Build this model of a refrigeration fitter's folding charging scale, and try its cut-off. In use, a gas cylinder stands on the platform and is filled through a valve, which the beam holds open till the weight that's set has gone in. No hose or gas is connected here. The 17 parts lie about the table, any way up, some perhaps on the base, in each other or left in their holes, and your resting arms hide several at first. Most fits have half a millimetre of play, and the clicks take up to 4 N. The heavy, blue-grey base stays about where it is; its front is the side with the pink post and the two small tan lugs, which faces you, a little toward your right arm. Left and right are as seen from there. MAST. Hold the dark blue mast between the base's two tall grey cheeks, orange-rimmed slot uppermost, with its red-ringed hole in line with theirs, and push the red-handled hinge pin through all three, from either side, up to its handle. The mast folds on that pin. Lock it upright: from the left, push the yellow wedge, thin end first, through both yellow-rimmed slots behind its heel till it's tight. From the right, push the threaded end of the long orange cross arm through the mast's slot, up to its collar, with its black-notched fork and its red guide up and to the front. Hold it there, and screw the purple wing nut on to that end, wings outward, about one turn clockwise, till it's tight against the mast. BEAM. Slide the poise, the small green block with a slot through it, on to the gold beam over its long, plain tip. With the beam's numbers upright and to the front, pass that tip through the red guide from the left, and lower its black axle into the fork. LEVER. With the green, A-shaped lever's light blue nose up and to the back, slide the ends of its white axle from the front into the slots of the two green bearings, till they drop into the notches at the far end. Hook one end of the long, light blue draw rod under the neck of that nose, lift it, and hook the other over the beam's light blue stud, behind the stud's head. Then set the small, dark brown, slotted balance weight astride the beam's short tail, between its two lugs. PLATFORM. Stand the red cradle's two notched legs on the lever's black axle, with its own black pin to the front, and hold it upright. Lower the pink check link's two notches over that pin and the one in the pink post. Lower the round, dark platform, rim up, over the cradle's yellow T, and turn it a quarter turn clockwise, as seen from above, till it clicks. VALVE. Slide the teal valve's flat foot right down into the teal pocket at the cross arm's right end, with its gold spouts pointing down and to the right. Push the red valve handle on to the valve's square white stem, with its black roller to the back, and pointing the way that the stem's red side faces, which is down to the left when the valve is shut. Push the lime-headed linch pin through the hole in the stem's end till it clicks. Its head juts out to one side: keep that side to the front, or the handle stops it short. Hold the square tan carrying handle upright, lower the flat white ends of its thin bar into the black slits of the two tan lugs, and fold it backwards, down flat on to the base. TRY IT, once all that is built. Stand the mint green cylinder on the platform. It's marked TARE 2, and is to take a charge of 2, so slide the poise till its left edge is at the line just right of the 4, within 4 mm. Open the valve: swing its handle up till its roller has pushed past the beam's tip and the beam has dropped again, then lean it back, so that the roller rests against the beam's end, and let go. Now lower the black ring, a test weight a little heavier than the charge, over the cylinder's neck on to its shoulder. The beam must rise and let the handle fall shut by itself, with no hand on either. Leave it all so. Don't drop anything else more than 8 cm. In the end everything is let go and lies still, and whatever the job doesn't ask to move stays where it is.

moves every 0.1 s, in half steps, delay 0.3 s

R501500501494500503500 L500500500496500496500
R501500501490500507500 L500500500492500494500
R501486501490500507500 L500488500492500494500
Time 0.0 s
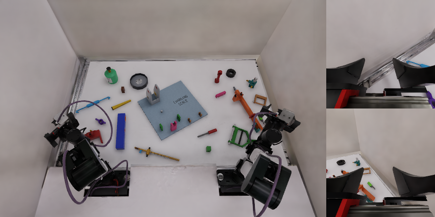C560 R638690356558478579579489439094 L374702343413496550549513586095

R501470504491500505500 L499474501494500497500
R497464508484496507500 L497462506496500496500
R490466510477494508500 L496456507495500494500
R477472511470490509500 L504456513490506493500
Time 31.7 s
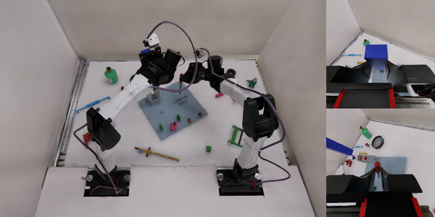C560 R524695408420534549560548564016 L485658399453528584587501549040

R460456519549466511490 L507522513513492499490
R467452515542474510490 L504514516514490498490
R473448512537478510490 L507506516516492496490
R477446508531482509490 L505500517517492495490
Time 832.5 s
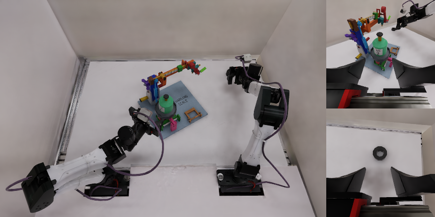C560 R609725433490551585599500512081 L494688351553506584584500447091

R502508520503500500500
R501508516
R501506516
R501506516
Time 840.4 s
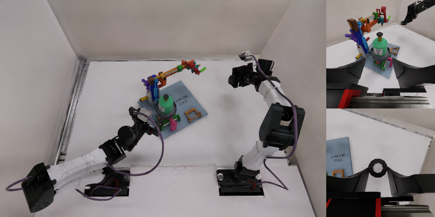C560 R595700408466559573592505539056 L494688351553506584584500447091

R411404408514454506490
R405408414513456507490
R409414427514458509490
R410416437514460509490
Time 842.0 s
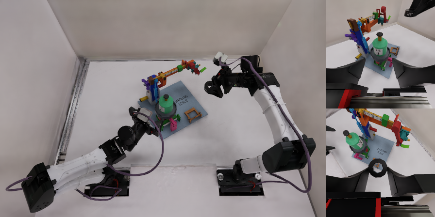C560 R554672376430556544555503583056 L494688351553506584584500447091

R403456496507484510490
R404454500508488512490
R400456501511492514490
R398456505514498515490
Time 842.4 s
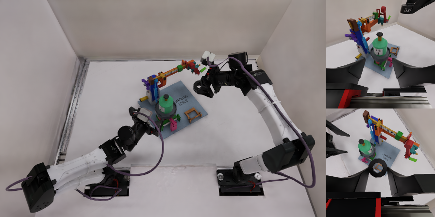C560 R540667373425555537545502589056 L494688351553506584584500447091

R401456508515500516490
R404466508512502516490
R412474512512502516490
R426474512512502516490
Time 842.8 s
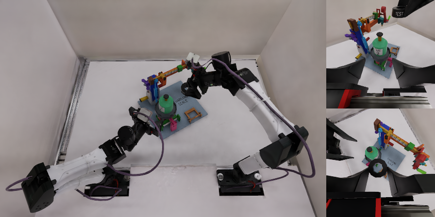C560 R525668370424556531539502592056 L494688351553506584584500447091

R436476511512500516490
R444476511511500517490
R449478510511500517490
R455482507509500516490
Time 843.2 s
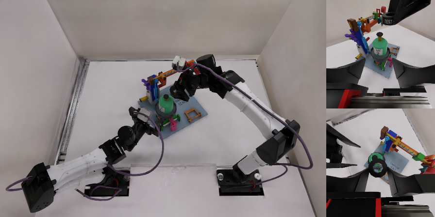C560 R516671369423556531538502592056 L494688351553506584584500447091

R460486504508500514490
R465488503507500513490
R469484505507500513490
R470486503504498513490
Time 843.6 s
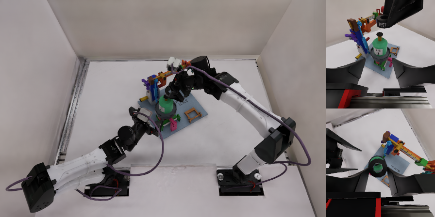C560 R511672370423555531538501592056 L494688351553506584584500447091

R470488503504498513490
R470490501504498513490
R472486499504498513490
R475480499507498513490
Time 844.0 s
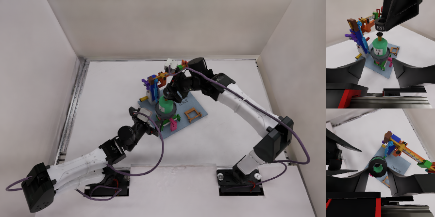C560 R509674370423556531538501592056 L494688351553506584584500447091

R477476502507498513490
R479474504508500514490
R479474504508498514490
R479474504507498513490
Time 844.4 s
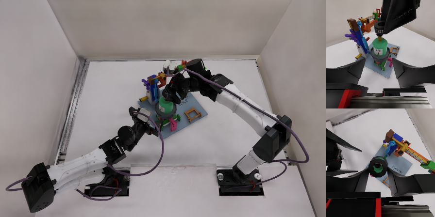C560 R508675369423557530538502593056 L494688351553506584584500447091

R481472504507498513490
R486474502505498511490
R489478502504498510490
R493484498504498507490
R496490496
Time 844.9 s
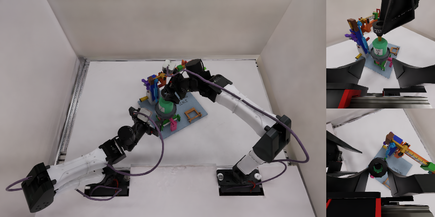C560 R506674370422554532538501592056 L494688351553506584584500447091

R500494494
R503494494
R503494494
R504494496
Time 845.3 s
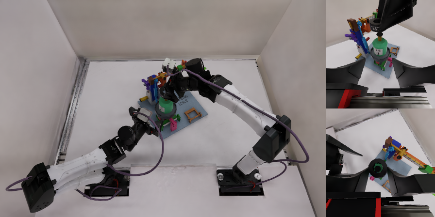C560 R505673370420551532538501593056 L494688351553506584584500447091

R504494496
R503492497
R503492497
R503496500
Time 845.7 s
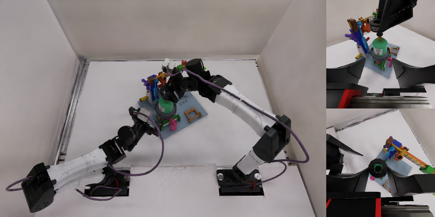C560 R505673370420551531537501593056 L494688351553506584584500447091

hold
hold
hold
R500506500
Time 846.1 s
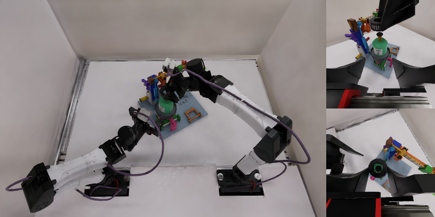C560 R505672370420550532537501593056 L494688351553506584584500447091

R499512501
R499516501
R500520500
R499518501
R499512501
R497506503501500501490
R497502503
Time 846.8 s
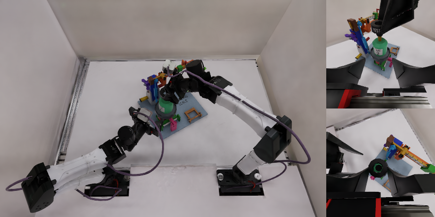C560 R506675369420552531537502593056 L494688351553506584584500447091

hold
hold
hold
hold
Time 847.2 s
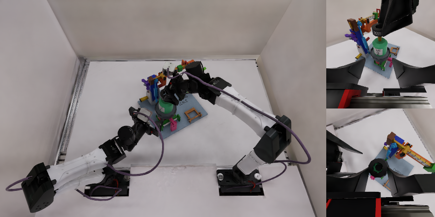C560 R506676369421552531537502593056 L494688351553506584584500447091

hold
R497500503
R497500503
R499502501
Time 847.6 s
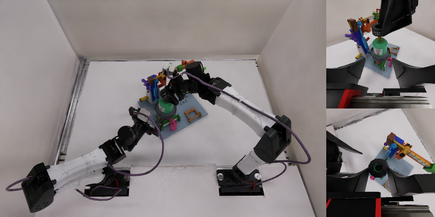C560 R506676369420552531537502593056 L494688351553506584584500447091

R497504500
R499506499
R499506499
R500506500
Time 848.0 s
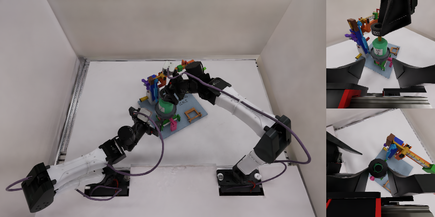C560 R505676370420551531537501593056 L494688351553506584584500447091

R500508500
R500508500
R500508500
R500510500
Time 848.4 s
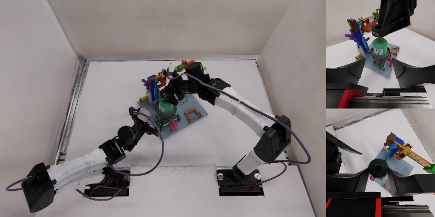C560 R505677369420551531537502593056 L494688351553506584584500447091

R500512500
R500514500
R500514500
R499512501
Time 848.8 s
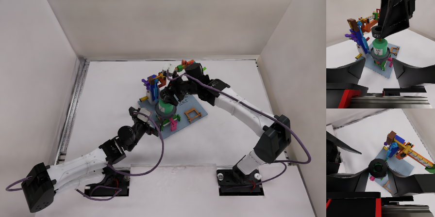C560 R505679369420552531537502593056 L494688351553506584584500447091

R499510501
R499510501
R499508501
R500508500
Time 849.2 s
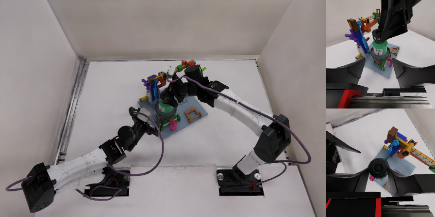C560 R505681369420552531537502593056 L494688351553506584584500447091

R500506500
R500506500
R500506500
hold
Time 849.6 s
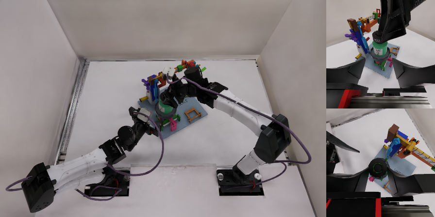C560 R505683369420552531537502593056 L494688351553506584584500447091

hold
hold
hold
hold
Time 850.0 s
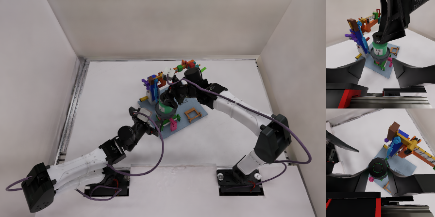C560 R505684369420552531537502593056 L494688351553506584584500447091

hold
R500502500
R500504500
R500504500500500500523
R500504500500500500523
R500502500500500500521
R503518497495500494500
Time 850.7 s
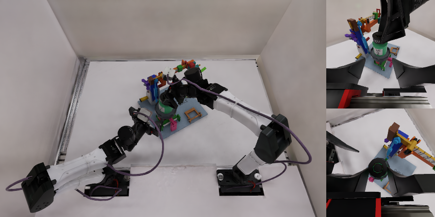C560 R505684369420551531537502593057 L494688351553506584584500447091

R506536497490502490500
R507544496488502487500
R507542496489502488500
R506540497489502488500
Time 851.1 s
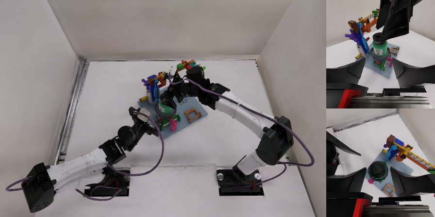C560 R504679370417545533536498593078 L494688351553506584584500447091

R504534499492502491500
R516522493492500491500
R527506485495496494500
R545488477496496496500
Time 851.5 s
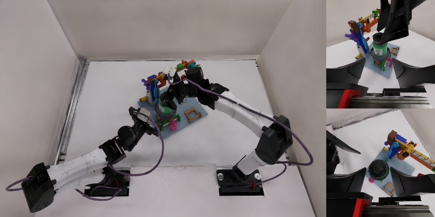C560 R505682369419549531536501593078 L494688351553506584584500447091

R556472472
R567456469501496501500
R567446469
R560450471503496503500
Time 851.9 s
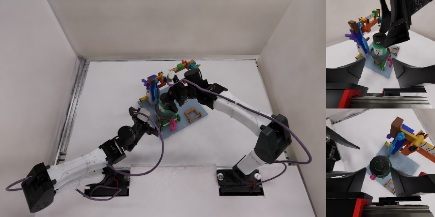C560 R508686367422556527536505593078 L494688351553506584584500447091

R542468477
R543460481506498503500
R550444489511500506500
R543442493513500507500
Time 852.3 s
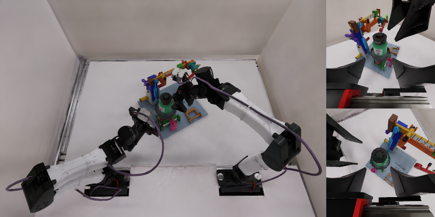C560 R516680364421555528537505593078 L494688351553506584584500447091

R530446494514500509500
R513462493510496507500
R504474496508496506500
R506476497507496504500
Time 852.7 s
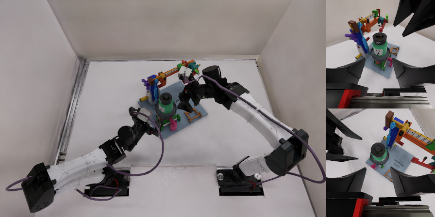C560 R522676362422554531539504592078 L494688351553506584584500447091

R504476499507496504500
R506476500507498504500
R504478502507498504500
R501480501506498503500
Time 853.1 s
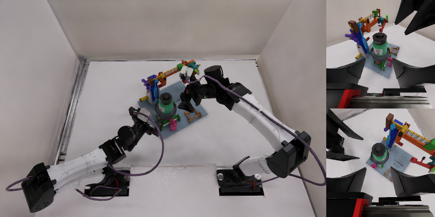C560 R522676362421554530538504592078 L494688351553506584584500447091

R499486501
R499494501
hold
R500506500
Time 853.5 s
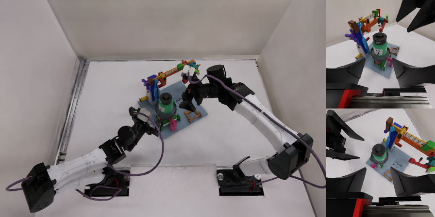C560 R523673362420552530537502593078 L494688351553506584584500447091

R500506500
R500506500
R500506500
R500506500
R500506500
R500504500
R500506500
R500504500
R499504501
R499504501
R499504501
R499504501
R500504503
R500504503
R500504503
R500504500
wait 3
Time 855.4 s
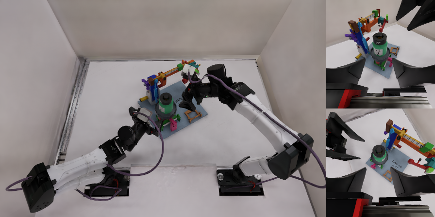C560 R523673362420551530536502593078 L494688351553506584584500447091

hold
hold
hold
hold
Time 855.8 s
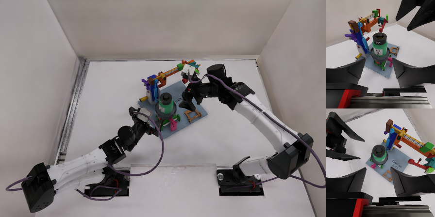C560 R523673362420551530536502593078 L494688351553506584584500447091

done
